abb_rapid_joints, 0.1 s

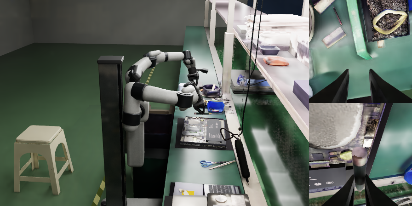R joints -85 13 -72 -108 -30 4 -75, 431 186 68, 41 15 -90, 3 98 18, 13. L joints -99 67 -88 -54 42 47 -68, 425 557 130, 26 -6 -96, -27 -96 -1, 27. Torso joints 400. Base. Camera 153 -1741 832, -1 94 -34, 100 1 0
T_ROB_R: MoveAbsJ [-84.7,12.9,-71.6,-107.8,-29.6,3.7,-74.6], vmax, fine, tool0;
T_ROB_R: g_MoveTo 13.1;
T_ROB_L: MoveAbsJ [-99.2,67.3,-88.5,-53.8,41.9,47.2,-68.4], vmax, fine, tool0;
T_ROB_L: g_MoveTo 27.5;
Set_torso [400.0];
Set_base [0.0,0.0,0.0];

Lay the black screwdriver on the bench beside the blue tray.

T_ROB_R: MoveAbsJ [-84.3,9.8,-71.4,-105.6,-29.9,4.3,-74.6], vmax, fine, tool0;
T_ROB_R: g_MoveTo 0.0;
T_ROB_L: g_MoveTo 27.6;
